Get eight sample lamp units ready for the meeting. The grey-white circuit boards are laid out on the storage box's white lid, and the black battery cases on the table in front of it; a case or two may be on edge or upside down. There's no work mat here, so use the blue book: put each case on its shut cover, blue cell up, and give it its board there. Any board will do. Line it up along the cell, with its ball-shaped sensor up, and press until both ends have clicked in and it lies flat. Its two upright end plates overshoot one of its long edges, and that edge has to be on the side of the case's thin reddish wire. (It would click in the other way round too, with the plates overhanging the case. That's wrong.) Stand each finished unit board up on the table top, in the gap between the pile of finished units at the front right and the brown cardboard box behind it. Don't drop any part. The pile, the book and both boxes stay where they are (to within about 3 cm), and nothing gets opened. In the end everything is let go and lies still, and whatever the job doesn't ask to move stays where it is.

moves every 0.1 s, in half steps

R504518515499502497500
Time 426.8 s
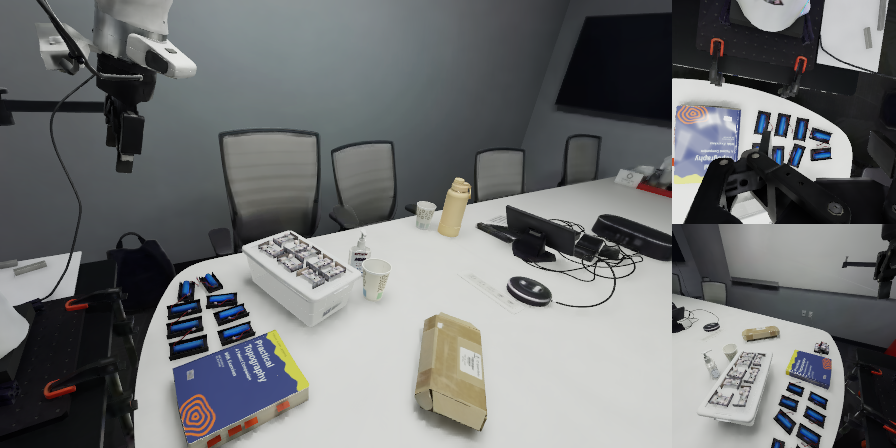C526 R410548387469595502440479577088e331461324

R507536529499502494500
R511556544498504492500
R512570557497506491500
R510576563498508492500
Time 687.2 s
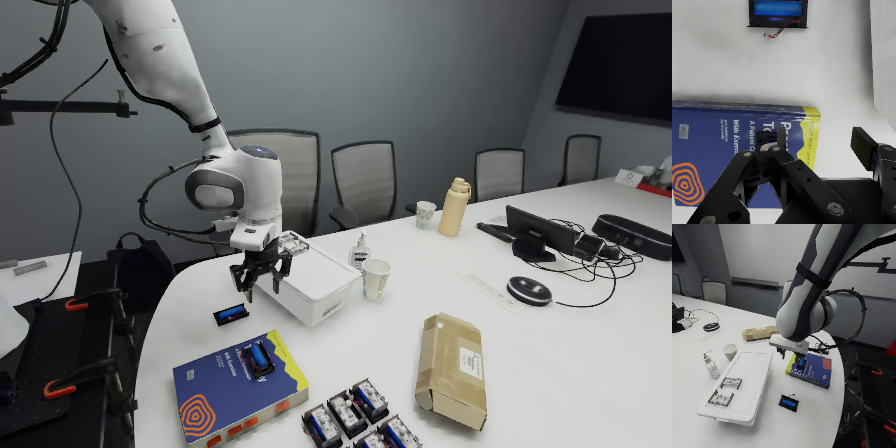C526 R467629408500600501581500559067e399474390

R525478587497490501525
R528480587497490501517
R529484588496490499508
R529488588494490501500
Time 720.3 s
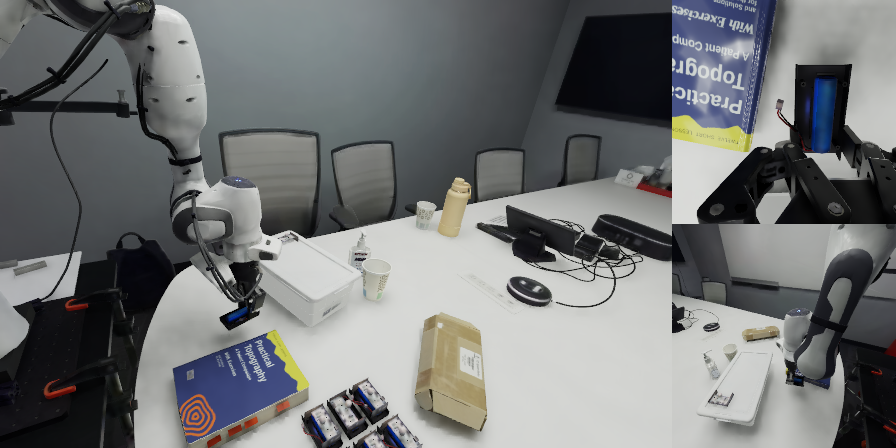C526 R457649411502600500428502569043e413485388

R535486432499474504490
R535486434499474504490
R536486437501474503490
R539488437501474503490
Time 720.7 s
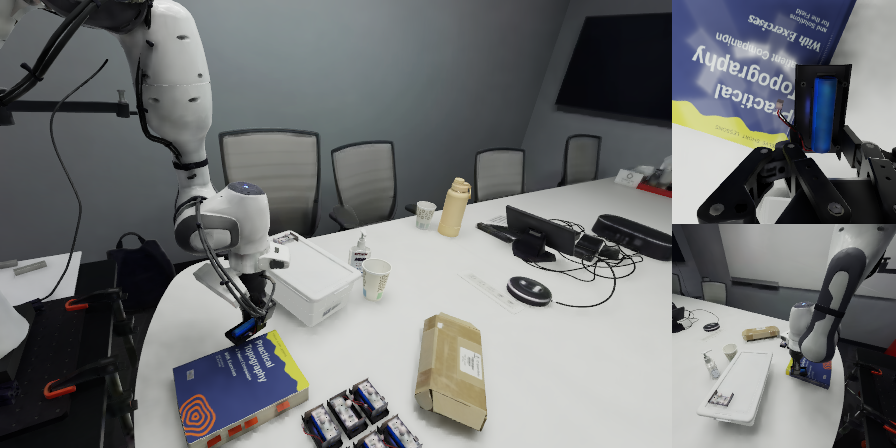C526 R463647400502600499419502559043e417483380

R539490437502474504490
R527494458502482504490
R528498463502484504490
R526502469501484503490
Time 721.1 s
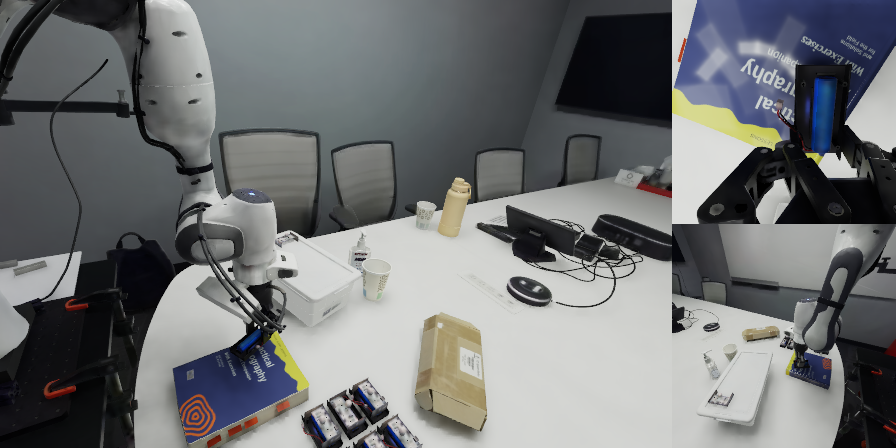C526 R467647390501600500414501551043e420483373

R528504473501484503490
R525506485501488503490
R523514491501492503490
R518522498501494503490
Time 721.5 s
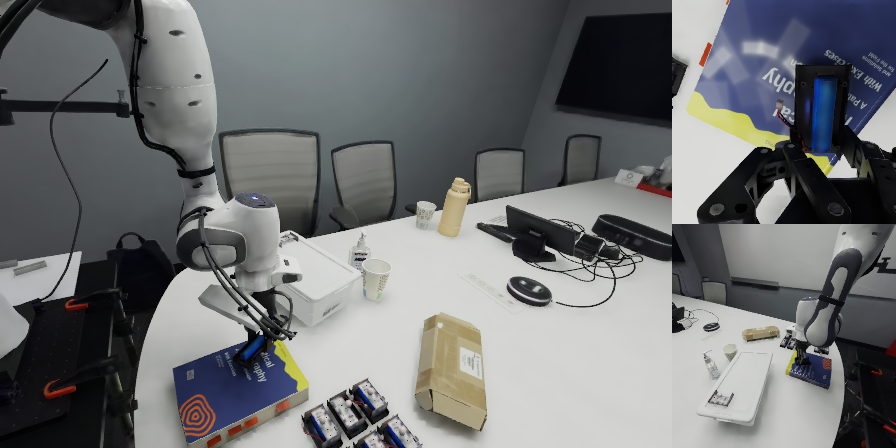C526 R470646386501600500411501545043e421483369

R516528501
R516532501501496503490
R518534502
R515536503
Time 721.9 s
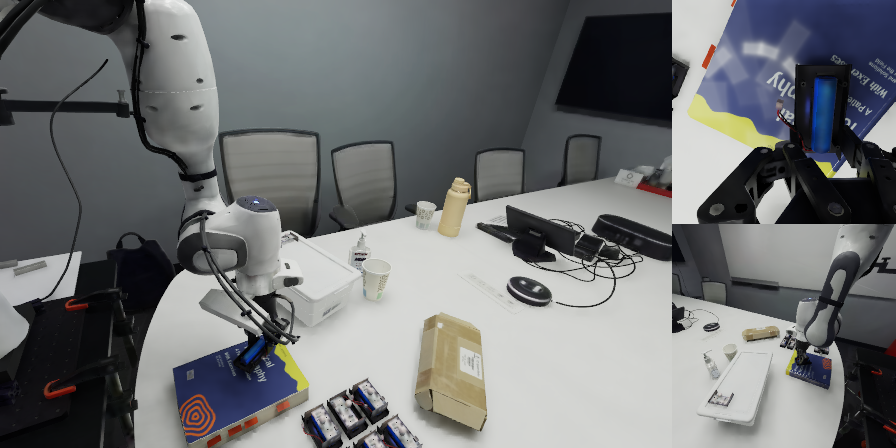C526 R470648385501600500410501544043e422484369

R513536506
R509536508
R510532510
R514526512
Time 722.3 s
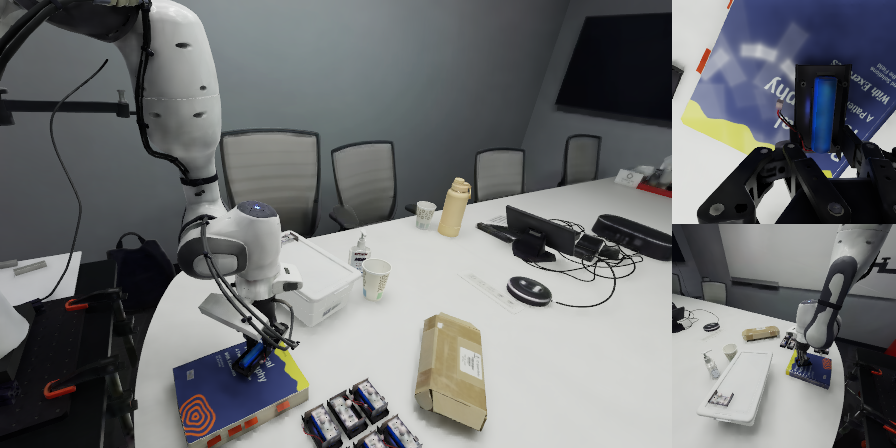C526 R469650384499600499410500543043e423485369

R516522511
R518520510
R518518510
R518518510
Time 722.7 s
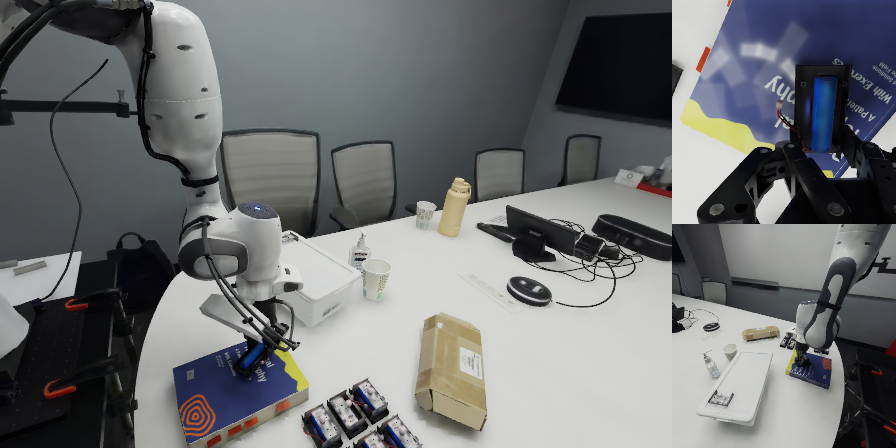C526 R470651385500600499410500543043e424486369

R513518509
R510514507
R505508503
hold
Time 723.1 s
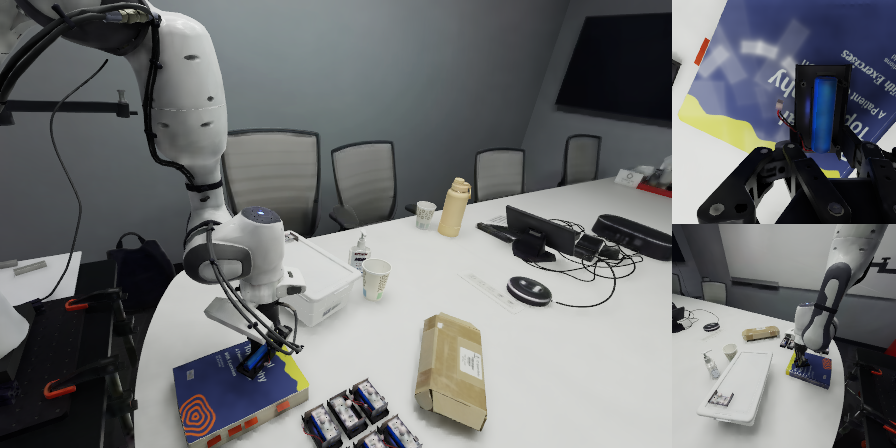C526 R471653386500600500410500543043e425488369

hold
hold
R500498500500500500518
R500496500500500500518
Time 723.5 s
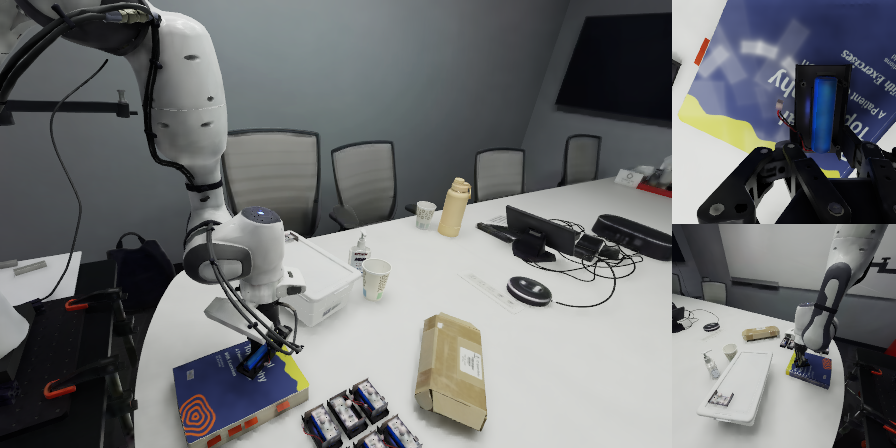C526 R471653386500600500410500543046e426488369

R500496500500500500518
R498498499500500500512
R497474501
R496450502
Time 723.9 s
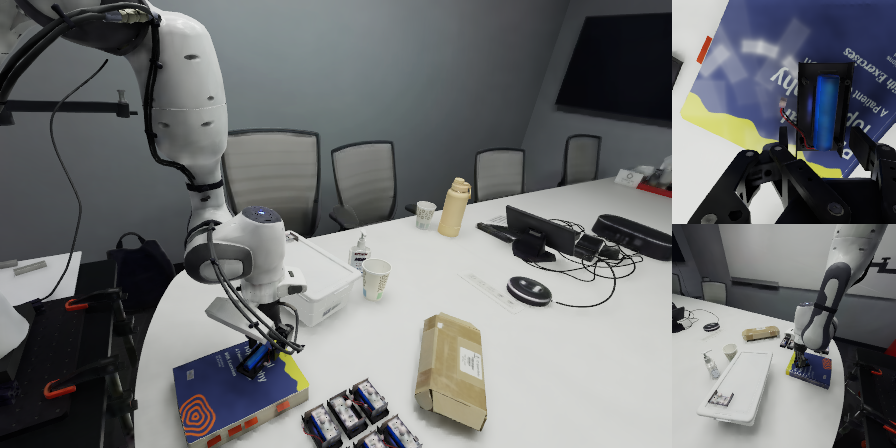C526 R472653386501600500410501543061e425488369

R496428517499510502500
R490408529499518502500
R482406548498530503500
R474412567499540504500
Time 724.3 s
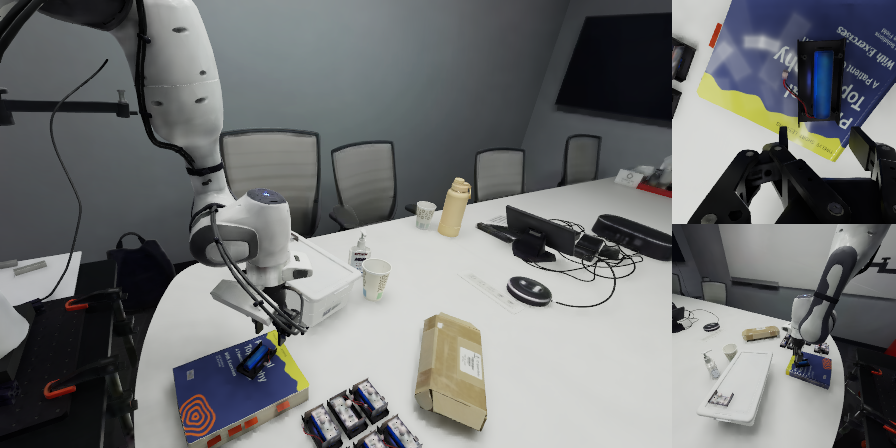C526 R475644391502600501413501549061e421482370

R470426579499550504500
R471440582497554505500
R475452580497558505500
R481460581497558505500
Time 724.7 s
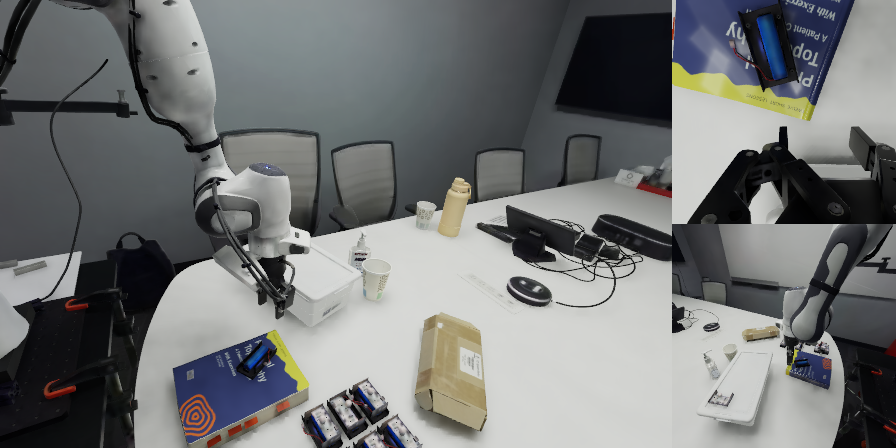C526 R472636404501600501427500568061e414478376

R487464583498560503528
R490466585498560503528
R490466585498560503525
R491468588497560505517
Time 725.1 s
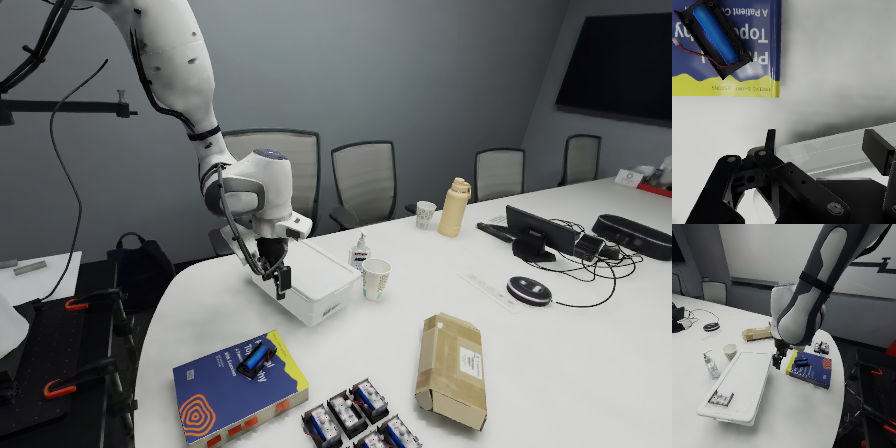C526 R472632417501600501447500585085e409477383

R491468588497560505508
R492472589497560505500
R494474590498562503500
R494478590498562503500
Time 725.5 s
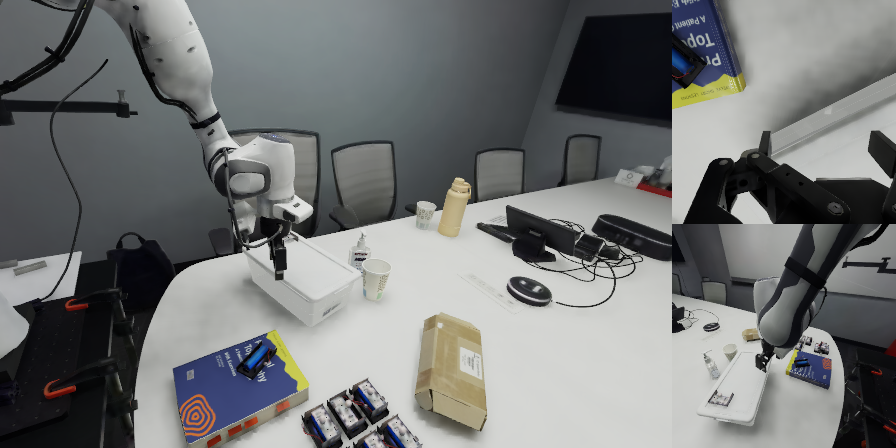C526 R471627431501600501472499596089e404477389

R494482590498560503500
R495484591498560503500
R495486591495560504500
R496486594495560504500
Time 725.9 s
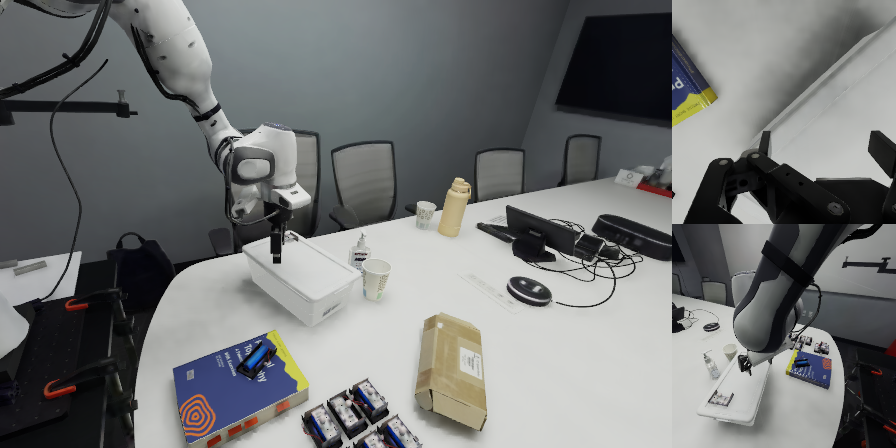C526 R471624444501600501498499600089e400479395

R495484596496560502500
R497484597498560503500
R495484596498560503500
R497484597498560503500
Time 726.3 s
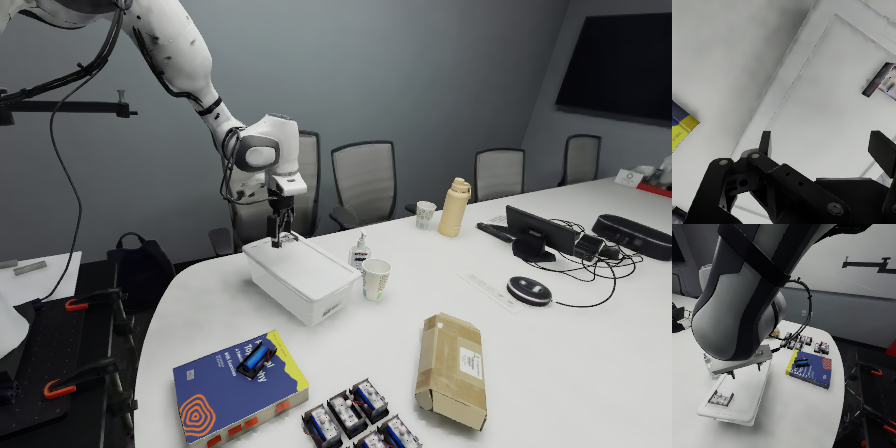C526 R471621458501600501525499597089e397483401

R497486597498560503500
R495486599496560502500
R495492596496558502500
R494496586496552502500
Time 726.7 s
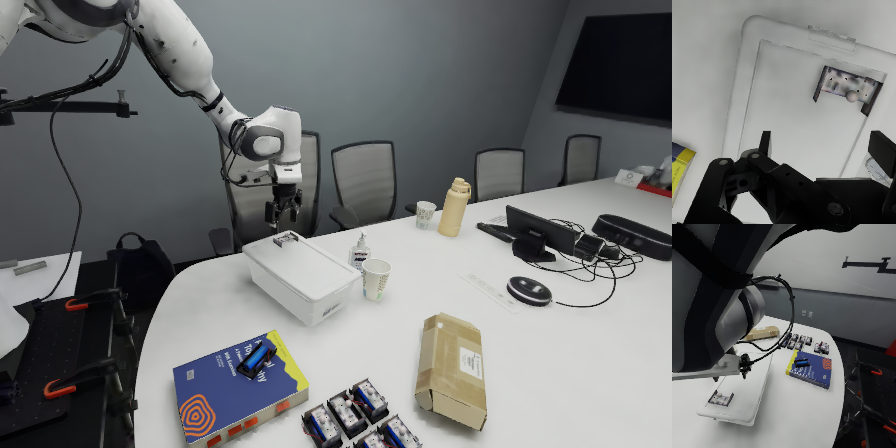C526 R470618472501600501550499587089e395487406

R495500574498544503500
R495512560498536503500
R494518547498530503500
R494522537496524502500
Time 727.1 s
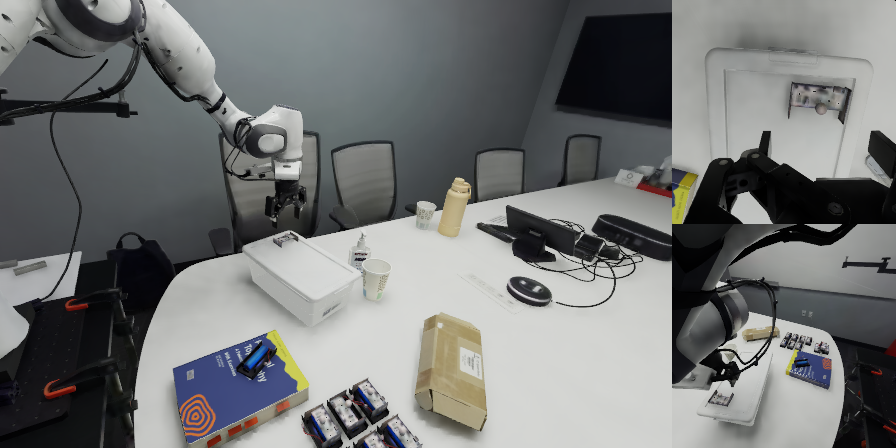C526 R471619480501600501562499578089e395492410

R491520530496520502500
R489516526498518503500
R487512525498516503500
R488512518498512503500
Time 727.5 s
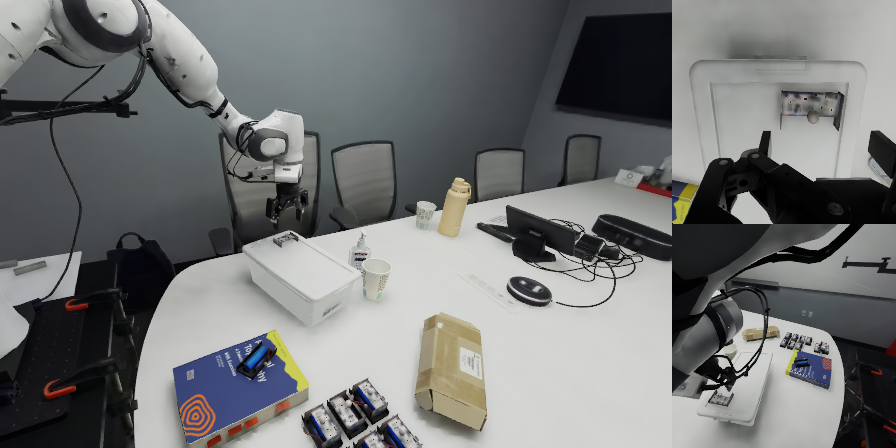C526 R471622482501600501567499575089e395496412

R487514515498510503500
R486514510498508503500
R486510510498508503500
R487504508498508503500
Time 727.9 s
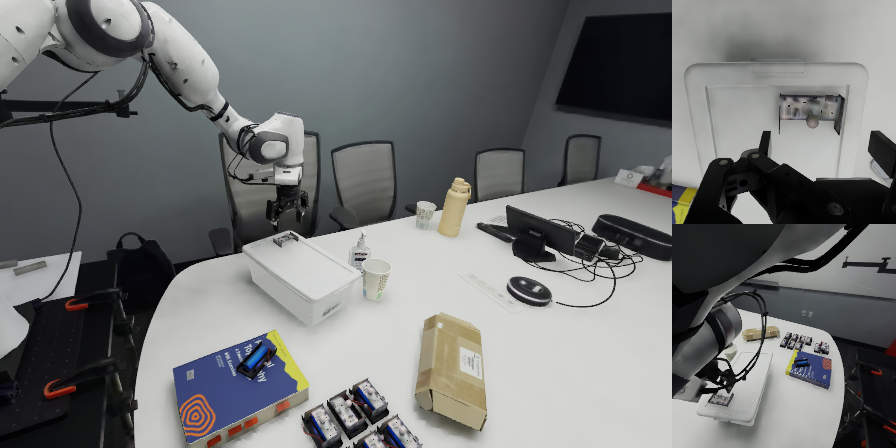C526 R471624483501600500567499574089e395498413

R487500508498508503500
R487498508498508503500
R485498507498506503500
R485498507
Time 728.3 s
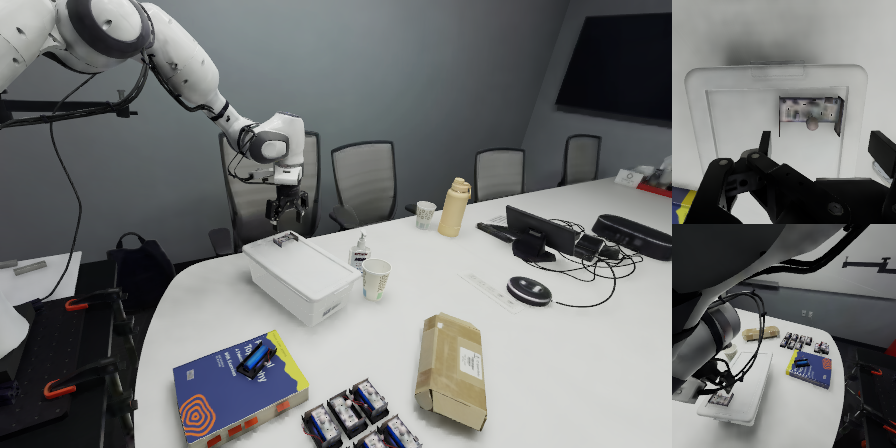C526 R471624483500600500569500572089e395498413

R489500505
R493502503
hold
hold
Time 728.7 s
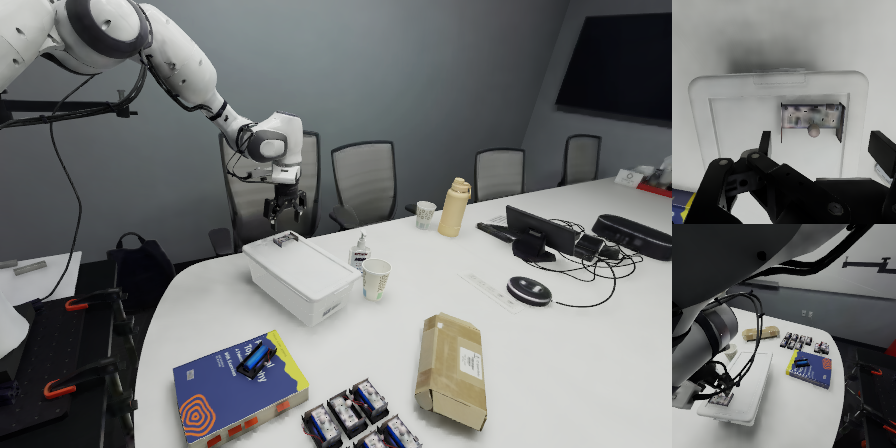C526 R469624484500600499570501572089e394499414

R504500498
hold
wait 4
R502518504
R505534506
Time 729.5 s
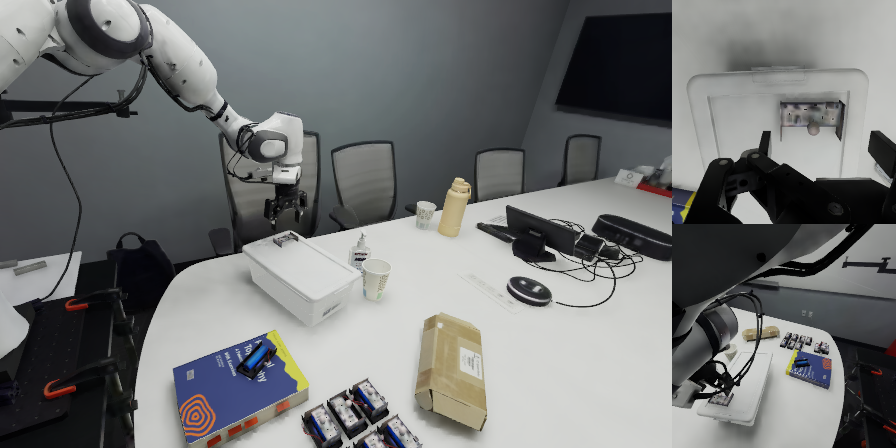C526 R470624484500600499570501572089e394500414

R506534509
R504540508
R503540509
R502536511
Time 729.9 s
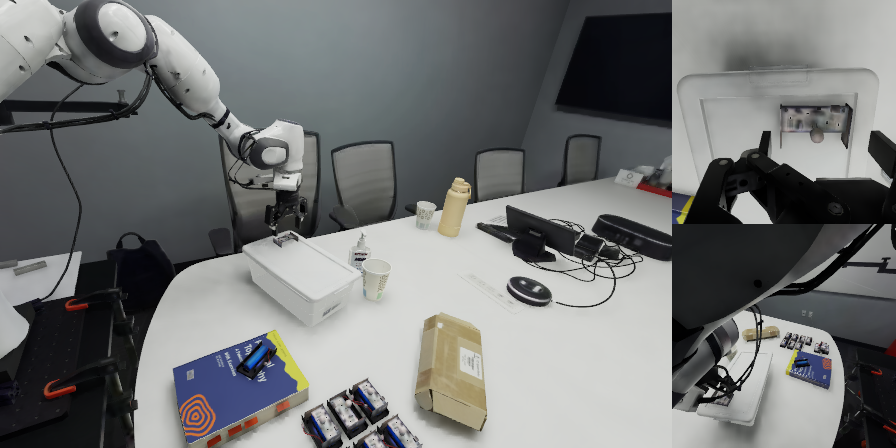C526 R470630483499600497570502572089e395503416

R502530511
R504526512
R504524512
R504520512
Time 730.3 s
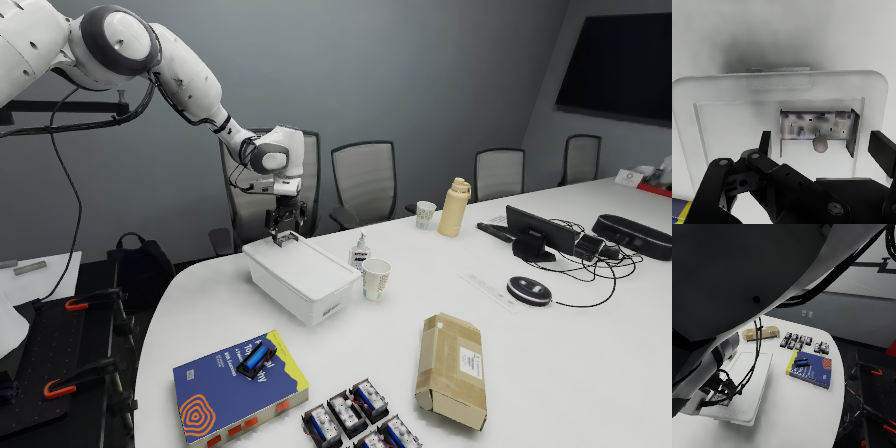C526 R470633484499600497570503572089e396506416

R503514509
R502508508
R498502506
R495500504
R496500502
R496500502
R496500502
R496500502
R496500502
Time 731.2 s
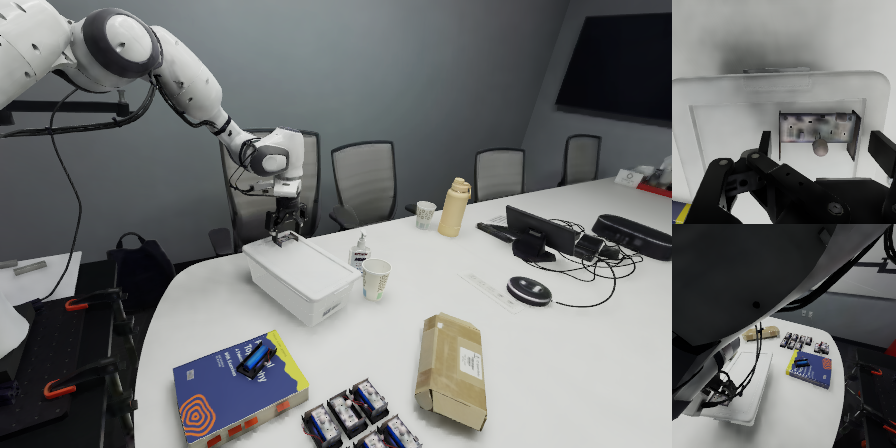C526 R470634484499600497570503572089e396507417

R496500502
R494500501
R494498498
R495494497
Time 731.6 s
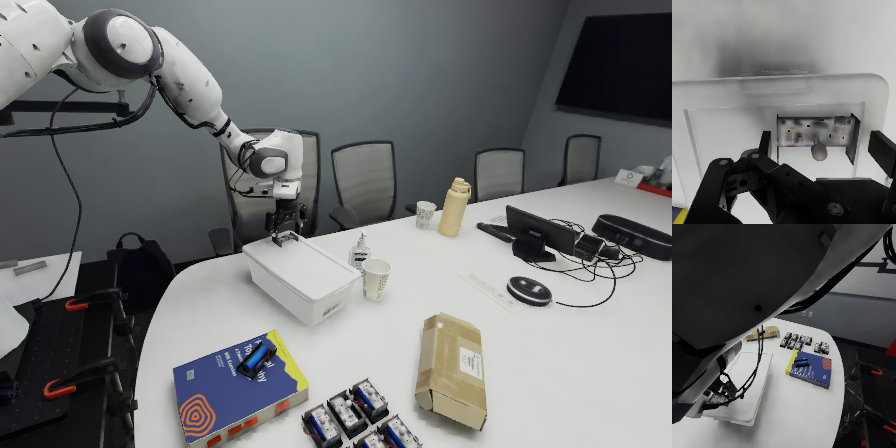C526 R470635484500600499570501571089e396506417

R495492497
R497490498
R497492498
R498496499
